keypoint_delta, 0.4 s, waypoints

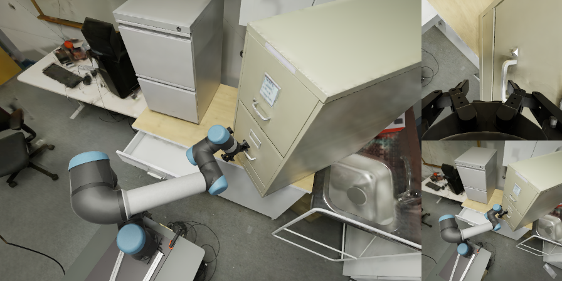R 138 883 497, 41 89 18, 82 -45 37, 70. Camera 1114, -1 83 55, 100 1 0

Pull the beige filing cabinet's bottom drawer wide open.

R505503500505497503497500499
